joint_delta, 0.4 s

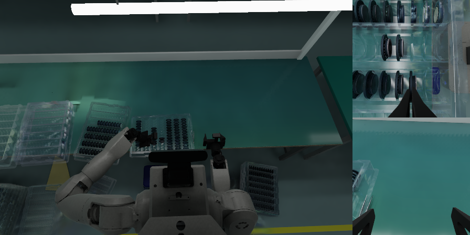R joints 30 -4 -3 125 -3 -27 1, 455 -247 129, 93 1 -37, 2 -100 3, 89. L joints 13 51 -39 -108 -2 29 60, 435 150 59, 2 -53 -85, -100 -4 0, 3. Camera -17 19 1361, 44 -2 -90, -2 -100 2

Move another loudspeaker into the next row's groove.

R502500500499500502500500 L496494495512496492494497
